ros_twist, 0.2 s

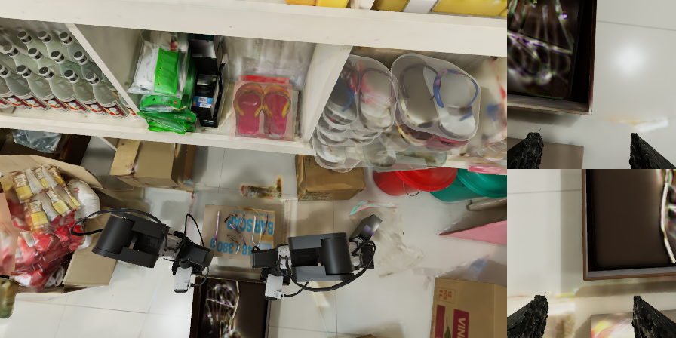R -119 -145 228, -50 2 -87, 7 100 -1, 58. L -123 168 229, -49 -5 -87, -10 99 0, 57. Camera -47 -48 1233, 35 2 -94, 10 -100 1

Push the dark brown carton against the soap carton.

right_twist: {linear: {x: 0.004, y: -0.002, z: -0.002}, angular: {x: -0.03, y: -0.02, z: -0.02}}
right_gripper: {position: 0.056}
left_twist: {linear: {x: 0.002, y: 0.004, z: 0.000}, angular: {x: 0.04, y: -0.02, z: 0.03}}
left_gripper: {position: 0.057}
